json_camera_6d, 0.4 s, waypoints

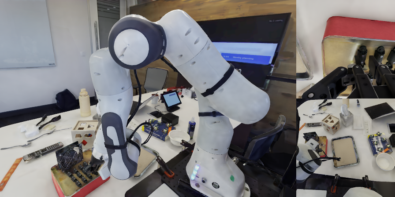R -260 348 701, -38 76 53, -60 24 -77, 20. Camera 664, 6 -94 -35
{"arm": {"position": [-0.260, 0.348, 0.701], "rotation": [0.708, 0.608, -0.358, -0.595, 0.242, -0.766], "gripper": 0.020}}

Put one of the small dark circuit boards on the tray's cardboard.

{"arm": {"position": [-0.256, 0.318, 0.697], "rotation": [0.703, 0.606, -0.373, -0.609, 0.241, -0.756], "gripper": 0.020}}
